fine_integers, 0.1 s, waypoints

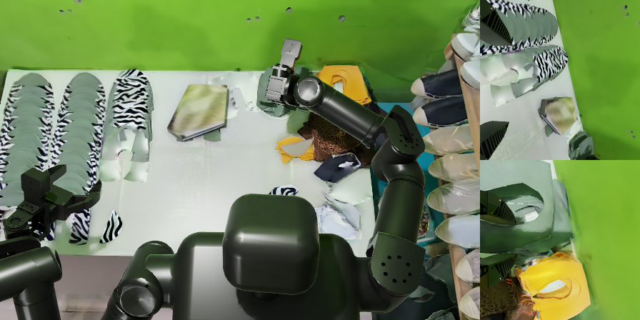R 578 -115 88, 36 -30 -88, -32 -93 19, 41. L 264 443 234, 76 -30 -57, -38 -93 -2, 94. Camera -24 45 1207, 32 1 -95, 1 -100 0
57848,-11545,8821,27923,-4049,6055,4125,26428,44323,23363,26002,-5224,13577,9440

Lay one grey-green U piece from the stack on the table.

57811,-11219,8906,27994,-3989,6199,2560,26428,44323,23363,26002,-5224,13577,9440
